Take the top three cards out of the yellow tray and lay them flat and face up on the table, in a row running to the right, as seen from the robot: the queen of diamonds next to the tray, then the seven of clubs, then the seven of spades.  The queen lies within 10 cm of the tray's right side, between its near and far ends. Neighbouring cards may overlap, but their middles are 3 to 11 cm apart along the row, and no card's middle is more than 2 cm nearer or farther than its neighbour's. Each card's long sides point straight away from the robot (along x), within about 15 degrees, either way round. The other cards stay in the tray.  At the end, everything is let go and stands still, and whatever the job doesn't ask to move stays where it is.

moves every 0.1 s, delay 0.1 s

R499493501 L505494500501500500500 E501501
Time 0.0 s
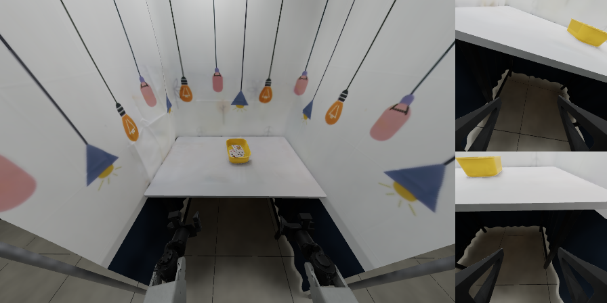C537 R577661325501537593600501498089e568649166 L453660327501536593596474509090e474649170 E500538

R498484503501500500500 L512484502503501500500
R496470505503500500500 L522472503505501500500e484500496
R495457509505500500500 L529462503507501499500e480501496
R494446511506499500500e508506515 L535453503509502500500
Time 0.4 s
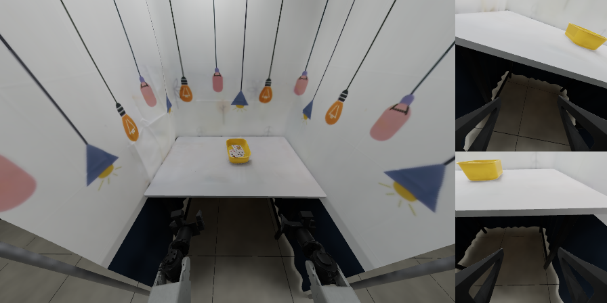C537 R576656326502536593600501498089e568650167 L459655327500533594596474510090e474649169 E500538

R493441511506499500500e509508520 L533450503510500501500
R493442511506499499500 L539450503510501499500e493503505
R495445510506500499500 L538452503509501498500e486505508
R494455509505499500500 L527459503507502501500
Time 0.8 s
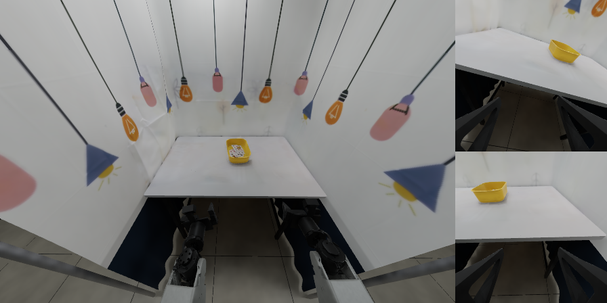C537 R574636329502530595600501498089e570652174 L473639327500523597596472507090e473649168 E500538

R495462507504499500500 L520463504507501501500
R497473505 L516473503505501499500
R497485502e506502508 L510485502503501499500e478505509
R497489501e507501505 L505488502e473506510
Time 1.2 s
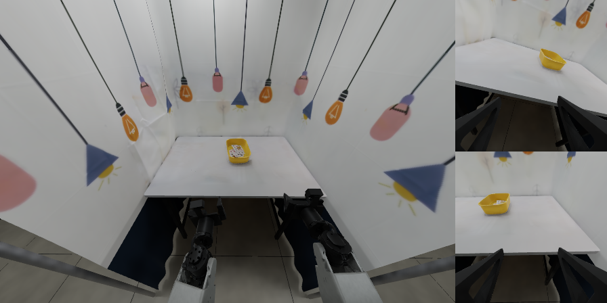C537 R573624332502526596600501498089e570655180 L481629328500517599596472505090e469650171 E500538

R497492500 L504490502502502501500
R499493500 L503490502
R498495500 L503493501
R498497500 L503494501
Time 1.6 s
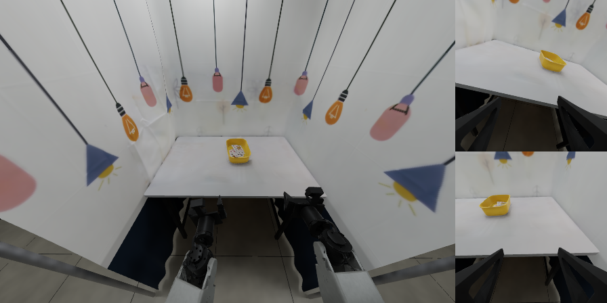C537 R573623332502526596600502498089e571655182 L481627328500516599596473504090e464652173 E500538

R499497500 L503494501
R499497500 L502494501
R499498500 L501495500
L501497500
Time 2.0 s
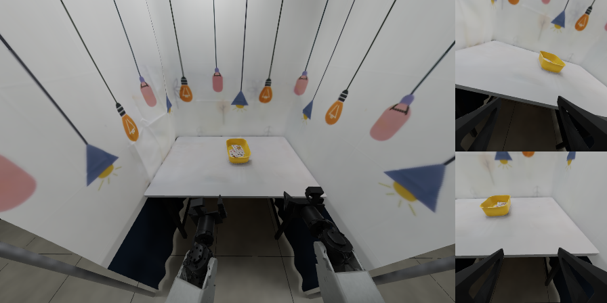C537 R573622332501526597600501498089e571655182 L481626329500515599596473504090e464652173 E500538

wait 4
B504503503
B507507504
B511510505
B513513505
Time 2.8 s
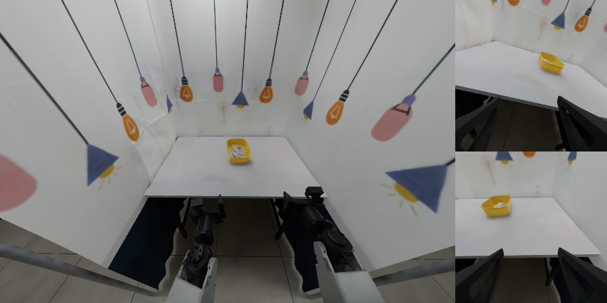C537 R573622332501526597600501498089e571655182 L481626329501515599596473504090e464652173 E500538

B515514506
B515515506
B515515506
B515515505
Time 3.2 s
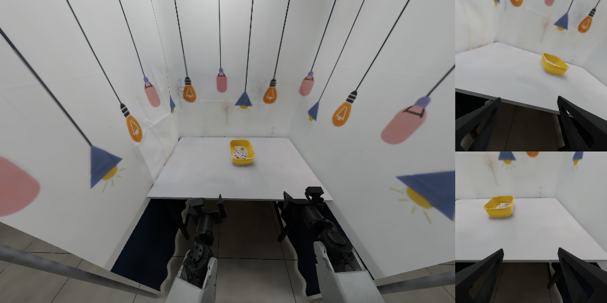C537 R573622332501526597600501498089e571655182 L481626329501515599596473504090e464652173 E500538

B515515505
B515514505
B514514506
B514514506
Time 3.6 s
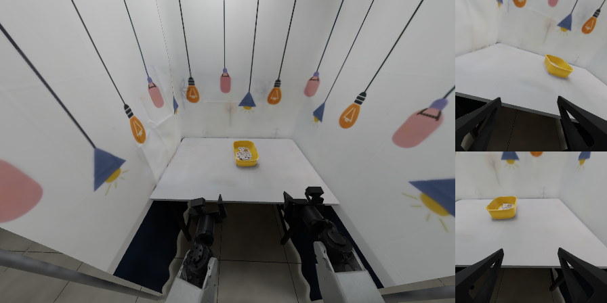C537 R573622332501526597600501498089e571655182 L481626329501515599596473504090e464652173 E500538

B514515506
B515515506
B515515505
B515515505
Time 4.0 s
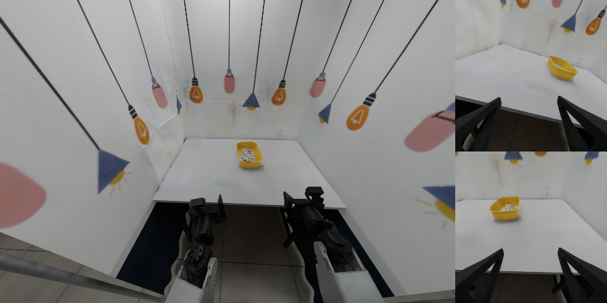C537 R573622332501526597600501498089e571655182 L481626329501515599596473504090e464652173 E500538

B515515506
B515514506
B515514506
B515514505
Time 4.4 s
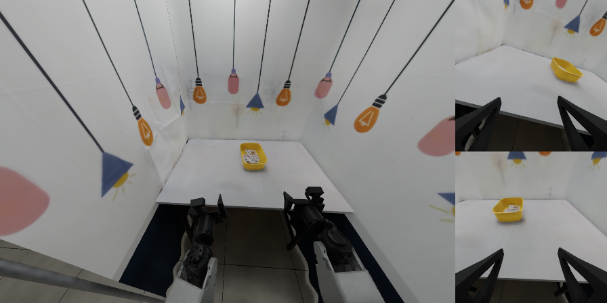C537 R573622332501526597600501498089e571655182 L481626329501515599596473504090e464652173 E500538

B515515505
B515515505
B515515506
B514515506
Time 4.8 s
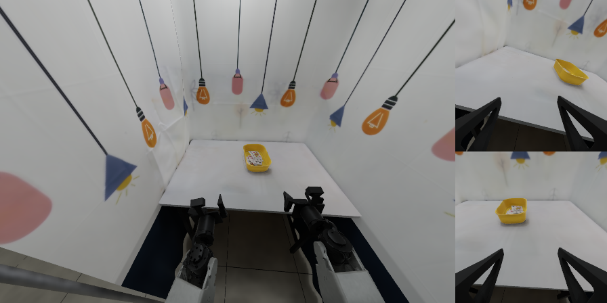C537 R573622332501526597600501498089e571655182 L481626329501515599596473504090e464652173 E500538

B514514506
B514514506
B515514505
B515515505
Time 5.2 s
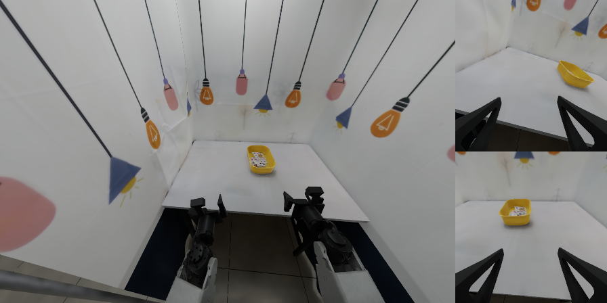C537 R573622332501526597600501498089e571655182 L481626329501515599596473504090e464652173 E500538

B515515505
B515515506
B515515506
B515514506
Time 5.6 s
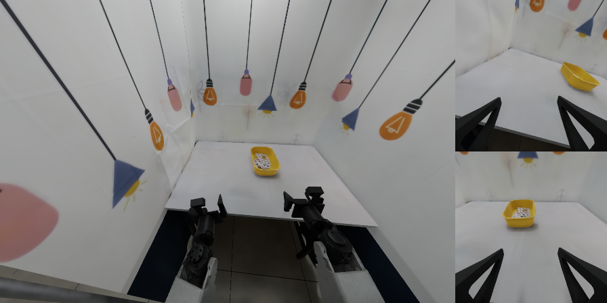C537 R573622332501526597600501498089e571655182 L481626329501515599596473504090e464652173 E500538

B515514506
B515514505
B515515505
B515515505
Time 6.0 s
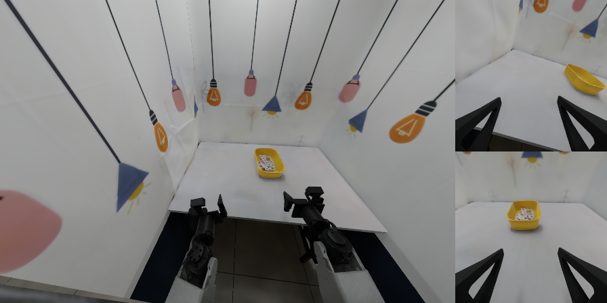C537 R573622332501526597600501498089e571655182 L481626329501515599596473504090e464652173 E500538

B515515505
B515515506
B515514506
B515514506
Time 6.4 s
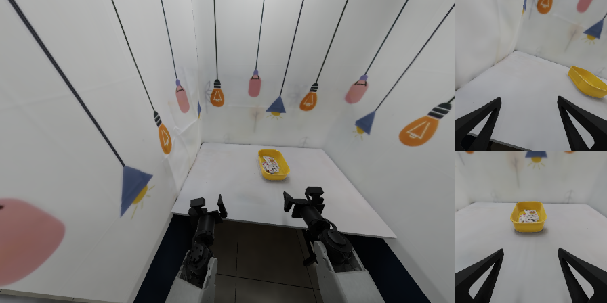C537 R573622332501526597600501498089e571655182 L481626329501515599596473504090e464652173 E500538

B514514506
B514514506
B514515505
B515515505
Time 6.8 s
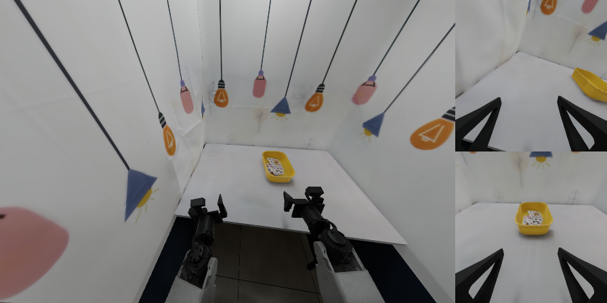C537 R573622332501526597600501498089e571655182 L481626329501515599596473504090e464652173 E500538

B515515505
B515515506
B515514506
B515514506
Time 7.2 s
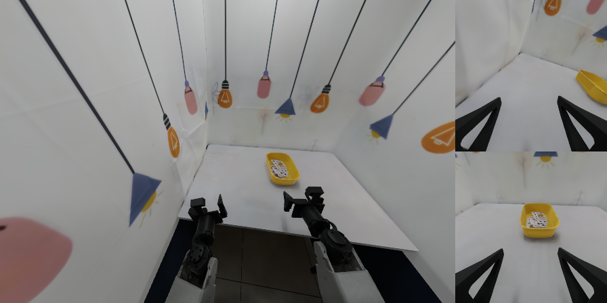C537 R573622332501526597600501498089e571655182 L481626329501515599596473504090e464652173 E500538

B515514505
B515514505
B515515506
B515515506
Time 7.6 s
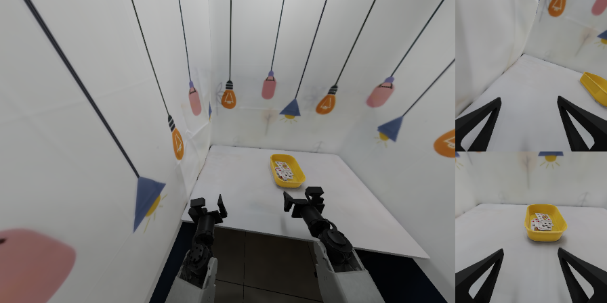C537 R573622332501526597600501498089e571655182 L481626329501515599596473504090e464652173 E500538

B515515506
B515515505
B515514505
B511511504
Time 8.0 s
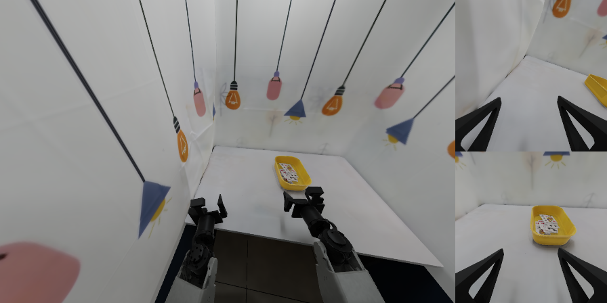C537 R573622332501526597600501498089e571655182 L481626329501515599596473504090e464652173 E500538

B508507502
B504504501
hold
hold
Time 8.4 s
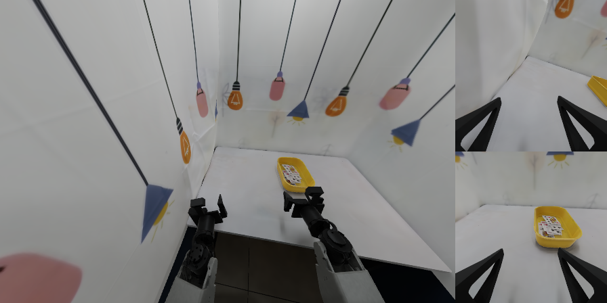C537 R573622332501526597600501498089e571655182 L481626329501515599596473504090e464652173 E500538

hold
R500499500498500500500
R500499499495500500500
R500497499490500500500
R500496499487500500500
R500494501486500500500
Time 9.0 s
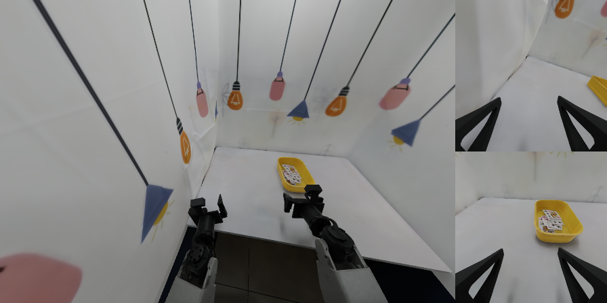C537 R573623331501536593600502498089e573656185 L481626329501515599596473504090e464652173 E500538

R499497499482498498500e656471556
R502500497476498497500e662460570
R501502495471498497500e650446568
R503503493470495497500e637434562
